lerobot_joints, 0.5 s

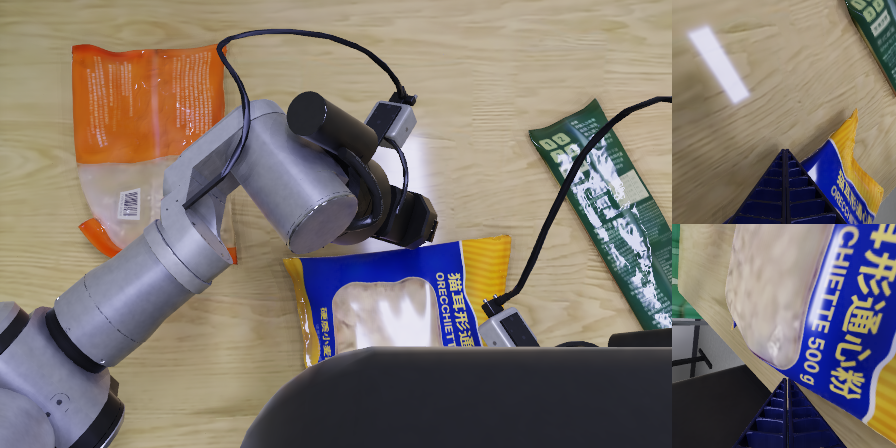R joints 20 -41 21 -127 -64 65 -93, 105 -89 34, 1 68 -73, 35 -69 -64, 4. L joints -35 17 -40 -93 44 76 59, 312 -65 34, 6 -48 -88, -35 -83 43, 2. Camera 142 22 870, 20 0 -98, -1 -100 0
{"right_j1.pos": 19.8, "right_j2.pos": -41.1, "right_j3.pos": 20.7, "right_j4.pos": -126.7, "right_j5.pos": -64.3, "right_j6.pos": 65.4, "right_j7.pos": -93.1, "right_grip.pos": 4, "left_j1.pos": -34.8, "left_j2.pos": 16.6, "left_j3.pos": -39.9, "left_j4.pos": -92.5, "left_j5.pos": 44.4, "left_j6.pos": 76.3, "left_j7.pos": 59.0, "left_grip.pos": 2}

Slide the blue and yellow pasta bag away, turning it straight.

{"right_j1.pos": 13.2, "right_j2.pos": -38.9, "right_j3.pos": 21.3, "right_j4.pos": -121.3, "right_j5.pos": -65.1, "right_j6.pos": 67.1, "right_j7.pos": -92.7, "right_grip.pos": 3, "left_j1.pos": -32.3, "left_j2.pos": 18.3, "left_j3.pos": -43.4, "left_j4.pos": -96.2, "left_j5.pos": 42.2, "left_j6.pos": 74.2, "left_j7.pos": 56.1, "left_grip.pos": 2}
